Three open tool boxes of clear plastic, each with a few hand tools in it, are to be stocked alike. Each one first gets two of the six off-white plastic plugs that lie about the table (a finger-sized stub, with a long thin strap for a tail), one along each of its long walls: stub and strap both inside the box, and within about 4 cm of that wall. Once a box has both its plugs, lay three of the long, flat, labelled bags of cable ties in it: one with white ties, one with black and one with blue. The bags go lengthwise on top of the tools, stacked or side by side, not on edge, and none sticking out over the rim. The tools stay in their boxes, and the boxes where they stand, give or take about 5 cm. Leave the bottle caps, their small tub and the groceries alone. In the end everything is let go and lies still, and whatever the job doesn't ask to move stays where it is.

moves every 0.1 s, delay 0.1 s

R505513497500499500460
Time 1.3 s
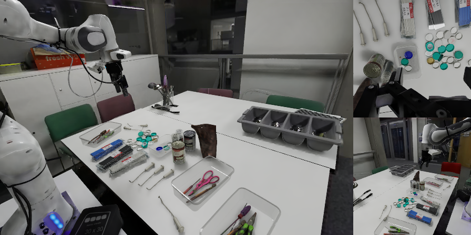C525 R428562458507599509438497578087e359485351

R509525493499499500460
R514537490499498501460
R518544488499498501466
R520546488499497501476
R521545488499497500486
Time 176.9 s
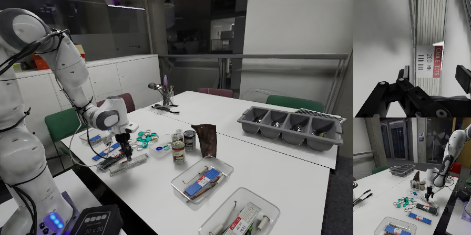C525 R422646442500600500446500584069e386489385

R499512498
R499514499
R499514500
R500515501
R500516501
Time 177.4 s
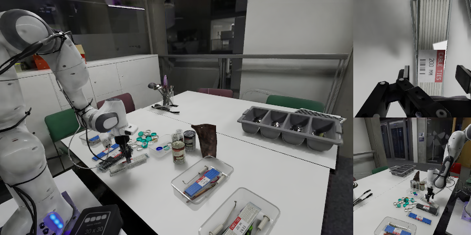C525 R421648441500600500446500584069e387490386

R500516502
R501517502
R501516502
R502513503
R502510503
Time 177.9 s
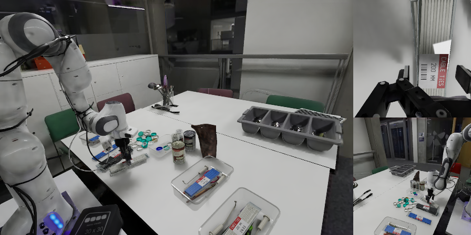C525 R421651440500600500445500584069e389491389

R502508504
R502506504
R502506504
R502506504
R502506504
R502505504
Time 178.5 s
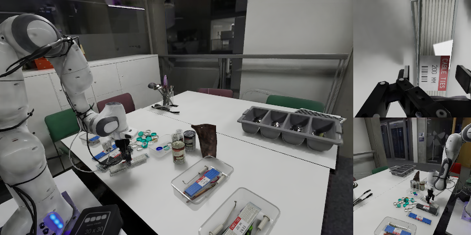C525 R421653441500600500446500584069e390492390

R501503503
R501501502
hold
hold
hold
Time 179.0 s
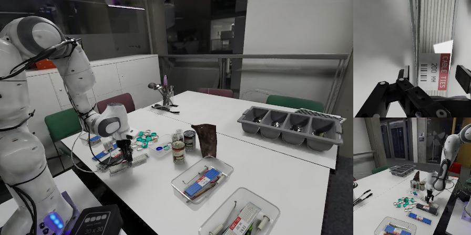C525 R421654442500600500446500584069e391493392

R499499499
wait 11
R499499499500500500460
R499498499500500499460
R499498500501500499460
R499498500501500500460
R500498500501500500460
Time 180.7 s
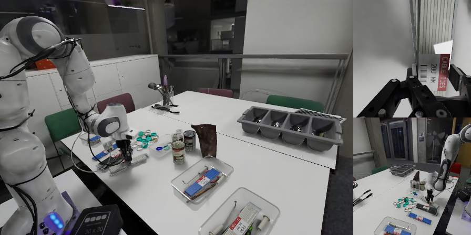C525 R421654441500600500446500584048e391493392

R500498501500500500460
R501483500500500500460
R501468499
R504456490
R506449482500499501490
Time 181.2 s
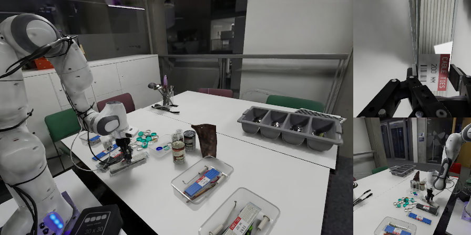C525 R422650442501600500446500584048e388491388

R511452470
R514458462500498501490
R517467457
R518474456499497502490
R521480457499497502490
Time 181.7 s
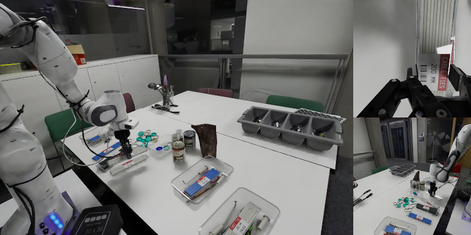C525 R427635432502600501445500584048e379485371

R523483458499497502490
R526486458499496501490
R528488459499496501490
R531491460499496501490
R532492461499496501490
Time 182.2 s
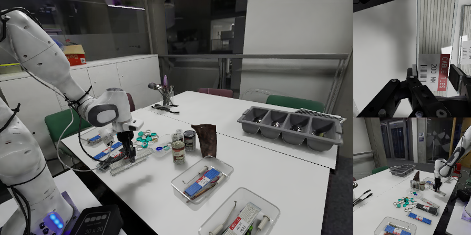C525 R436630417501600501444500583048e375484361

R535494463499496501490
R537496465499495501490
R541497468499495501490
R545497470498495501490
R548499473497496502490
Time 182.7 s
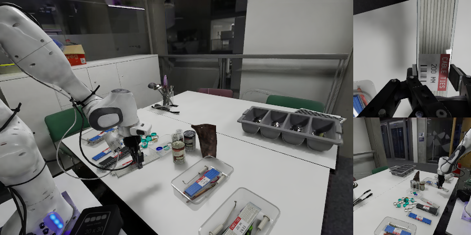C525 R448628405502600502442499582048e376484358

R551502475497496502490
R554504478497495502490
R555505481497495503490
R556506485497496503490
R557507489498497503490
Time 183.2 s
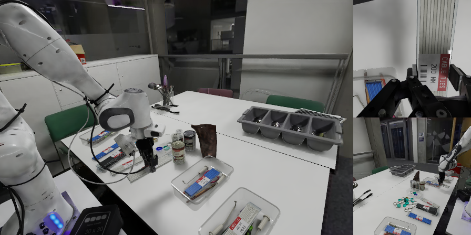C525 R464627396503600502439500579048e382484361

R558508493498497503490
R558508495498496503490
R558509498498496504490
R558510500499497504490
R559511503499497503490
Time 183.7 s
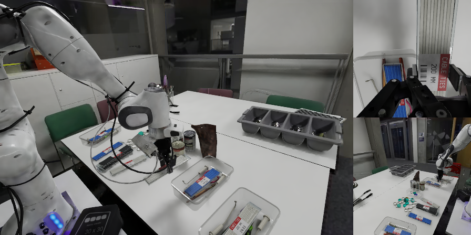C525 R482626393503600501437501578048e393487368

R559512506499497503490
R558514509499497503490
R558515512500497504490
R557517515500497504490
R557519517500497503490
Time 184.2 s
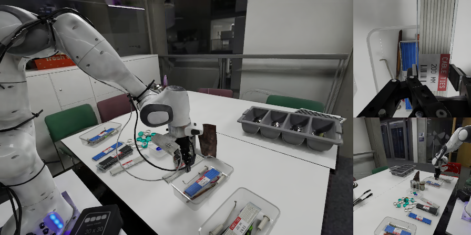C525 R500627394503600500436502577048e405493376

R554525518501497503490
R552530519501497503490
R538527515501497504490
R527533511501497504490
R517536509502498503490
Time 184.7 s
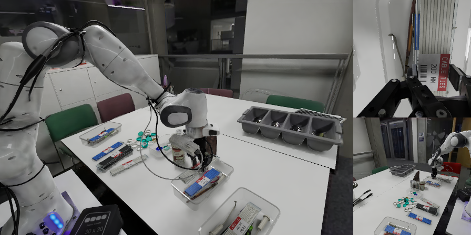C525 R515633398503600498435503576048e417502382

R512536508502498503490
R511529507502498502490
R511526507502498501490
R511524507503498501490
R510522507503498500490
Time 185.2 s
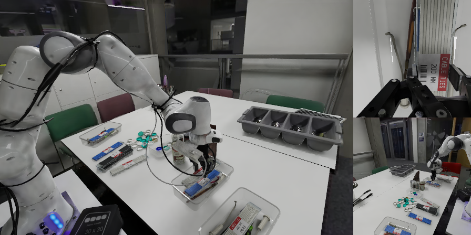C525 R517641399500600498434502575048e422507385

R510521506503499500490
R509520505
R509518506
R509517506503498501490
R509517506503498501490
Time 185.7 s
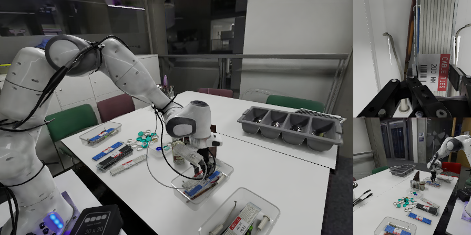C525 R517645399500600498434502576048e424509385

R509517506503498500490
R509517506
R509515506
R508513506
R508512506
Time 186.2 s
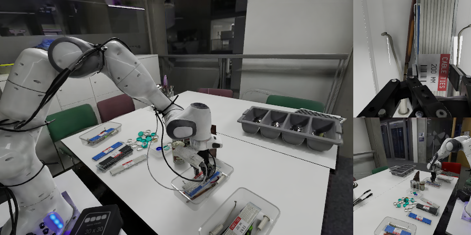C525 R517647399501600498434502575048e425510386

R508511505
R508511505
R507510504
R506507503
R503504502
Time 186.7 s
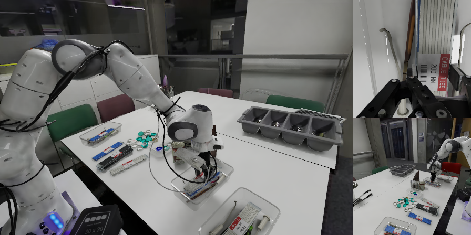C525 R519649400500600500433500575048e426512386

R501501501
R500498501
R499497500
R499497500
R498498499
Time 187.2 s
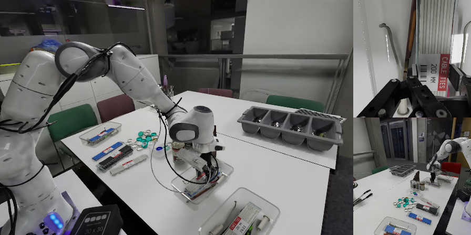C525 R520650401500600500433500574048e428513386

R498498499
R497498499
R497498499
R497498499
R497498499
R497498499
R497498499
R497498499
R497499499
R498499499
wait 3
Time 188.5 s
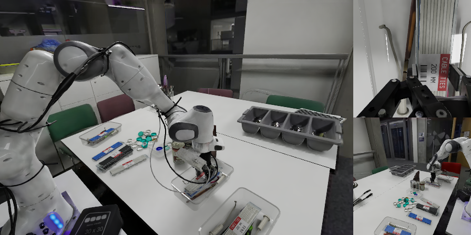C525 R519650401500600501433500574048e427512386

hold
R500500500499500501521
R500500500499500501521
R500500500499500501521
R500500500499500500515
R499485500499500500505
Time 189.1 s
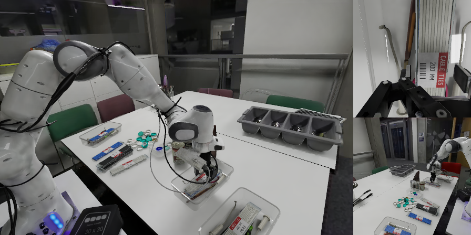C525 R519649401500600501433500574067e427512386

R499470501
R490459504499499500500
R481455508
R468462512499498500500
R459470515
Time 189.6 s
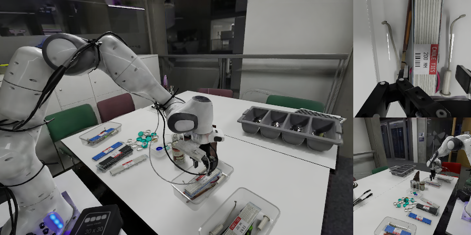C525 R518639403500600502432499573069e422507384

R453480516498498500500
R451486515498498500500
R451490515498498500500
R452492515498498499500
R454494516499498498500
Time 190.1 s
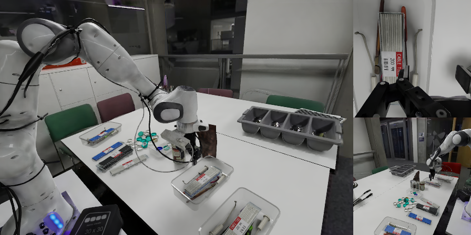C525 R502631411498600501430498571069e411498382

R455495517499498497500
R456497518499498497500
R456498519500497497500
R456498519500497497500
R457498519500497497500
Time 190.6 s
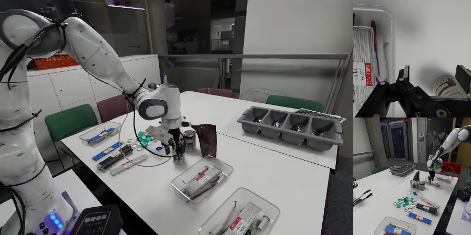C525 R485630418497600500427498568069e401493380

R457498519500498497500
R457498520500498497500
R457499520500498497500
R457499520500497496500
R458499520501497496500
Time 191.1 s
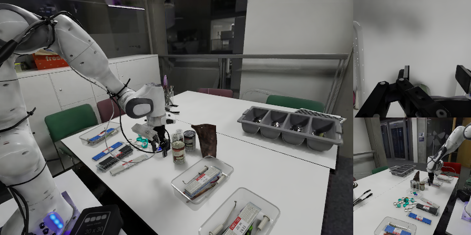C525 R468630426497600499424498565069e394489378

R458499520501497497500
R458498520501497497500
R459498521501498497500
R459498521501498497500
R459498521501498497500
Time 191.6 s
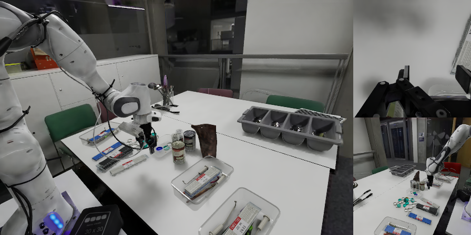C525 R451630434497600499422498562069e387487376

R459499521501497497500
R459499521501497497500
R459500522501497497500
R459500522501498497500
R460501522501498497500
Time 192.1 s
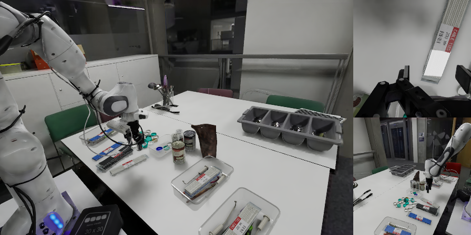C525 R434630442497600499419498559069e382486375

R460501522501498497500
R460503522502498497500
R460504523502498497500
R460507522502498497500
R461509522501498498500
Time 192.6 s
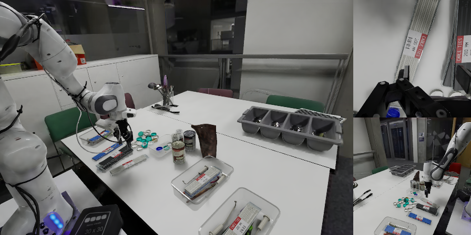C525 R418631449498600499417499556069e378486375

R473508517
R477512516
R481516515502499498500
R482519515
R485517513
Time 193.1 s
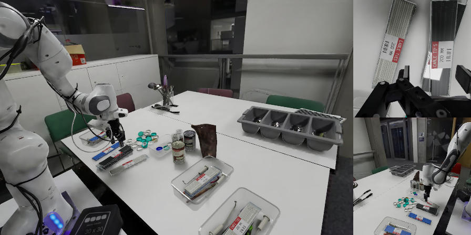C525 R406632454499600499416499554069e377486377

R489518512
R492517511
R494517510
R494516510
R494515510501499499500
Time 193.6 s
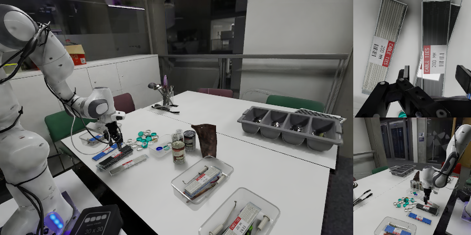C525 R403637456499600499415500553069e378487381

R495514510
R496514510
R497514510
R498512510
R498509510
